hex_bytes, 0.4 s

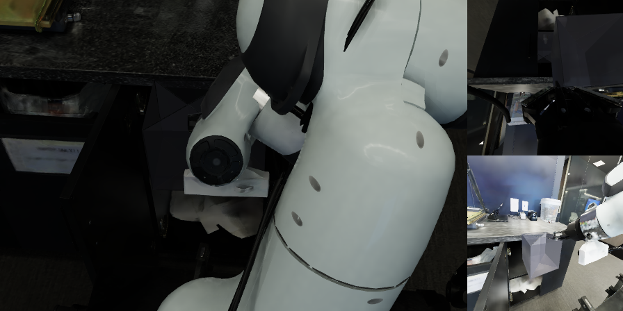R -22 828 776, 3 61 79, -100 -1 4, 4. Camera 1245, -1 77 64, 100 1 0

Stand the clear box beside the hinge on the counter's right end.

58F6176189088098B8FE9
